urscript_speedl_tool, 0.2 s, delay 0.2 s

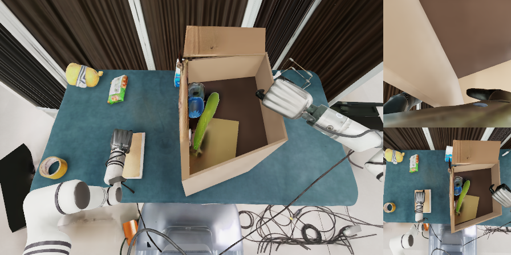R 250 486 343, 3 80 59, -94 -17 28, 48, tips -19 86 132, -30 127 147, -30 75 86, -44 80 72, -61 76 63. L -294 830 307, 9 98 18, -2 -18 98, 55, tips 9 84 136, 24 129 153, 27 75 91, 37 80 75, 56 79 69. Camera 854, 0 91 42, 100 0 0

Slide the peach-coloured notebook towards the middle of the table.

speedl(in_tool([0.000, 0.000, 0.000, 0.00, 0.00, 0.00]), a=5) # right
rq_move(119) # right
set_thumb([0.000, 0.000, 0.000]) # right
set_index([0.000, 0.000, 0.000]) # right
set_middle([0.000, 0.000, 0.000]) # right
set_ring([0.000, 0.000, 0.000]) # right
set_little([0.000, 0.000, 0.000]) # right
speedl(in_tool([-0.100, -0.008, 0.009, 0.02, -0.09, 0.08]), a=5) # left
rq_move(117) # left
set_thumb([0.000, 0.000, 0.000]) # left
set_index([0.000, 0.000, 0.000]) # left
set_middle([0.000, 0.000, 0.000]) # left
set_ring([0.000, 0.000, 0.000]) # left
set_little([0.000, 0.000, 0.000]) # left
